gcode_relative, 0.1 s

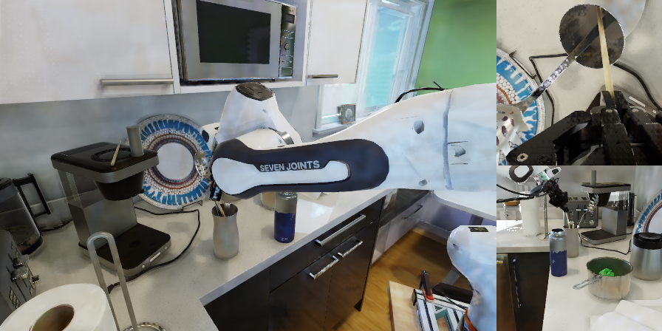R 669 52 233, 47 -25 -84, -27 87 -41, 6. Camera 324 543 550, 41 -84 -36, -90 -43 -1

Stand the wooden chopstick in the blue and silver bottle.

G91 G1 X0.0 Y-0.1 Z18.6 A1.1 B-0.2 C-0.1 S0.0
